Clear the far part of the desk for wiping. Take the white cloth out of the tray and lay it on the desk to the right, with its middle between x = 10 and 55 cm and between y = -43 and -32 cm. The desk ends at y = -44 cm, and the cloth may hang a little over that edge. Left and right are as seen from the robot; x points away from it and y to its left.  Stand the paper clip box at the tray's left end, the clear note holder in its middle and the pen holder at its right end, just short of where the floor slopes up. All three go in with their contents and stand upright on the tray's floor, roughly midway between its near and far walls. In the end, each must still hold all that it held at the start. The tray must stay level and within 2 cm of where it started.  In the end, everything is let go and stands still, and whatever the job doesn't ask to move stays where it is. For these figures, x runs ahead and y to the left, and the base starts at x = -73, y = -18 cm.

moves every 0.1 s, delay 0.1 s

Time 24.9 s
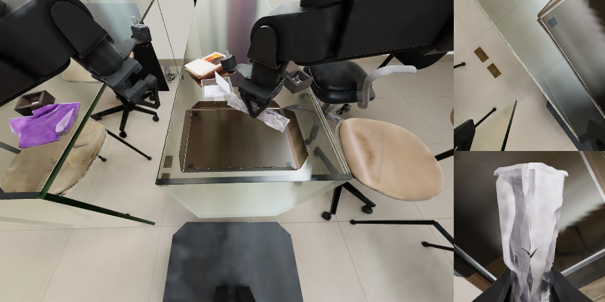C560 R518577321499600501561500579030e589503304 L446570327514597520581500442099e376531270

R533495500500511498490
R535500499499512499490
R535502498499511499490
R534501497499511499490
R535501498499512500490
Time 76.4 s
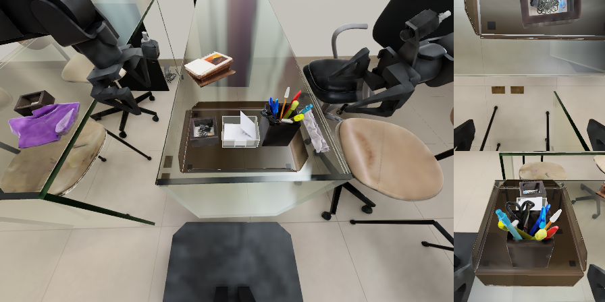C560 R560562320410543499499500600099e636527260 L445571327521598501502501400099e382507277

hold
hold
hold
hold
hold
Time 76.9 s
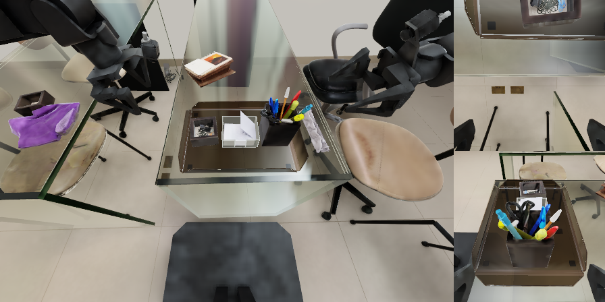C560 R560562320410543499499500600099e636527260 L446571327521598501502501400099e382507277

hold
hold
hold
hold
hold
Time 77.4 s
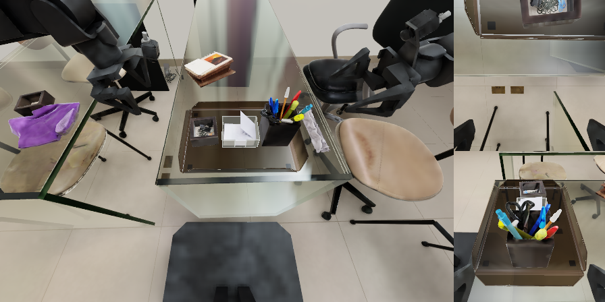C560 R560562320410543499499500600099e636527260 L445571327521598501502501400099e382507277

done
